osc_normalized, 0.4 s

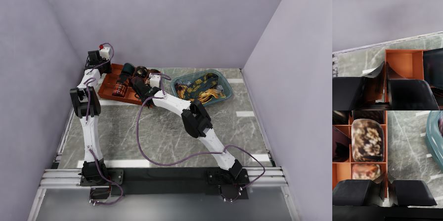R 455 69 55, 76 -16 -63, -21 -98 0, 2. L 680 368 65, 82 -14 -55, -18 -98 -2, 3. Camera -119 10 858, 51 -2 -86, -1 -100 2

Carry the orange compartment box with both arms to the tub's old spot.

[-0.002, 0.002, -0.050, 0.004, -0.003, 0.005, 1.00, -0.002, -0.004, -0.049, -0.008, 0.001, -0.007, 1.00]
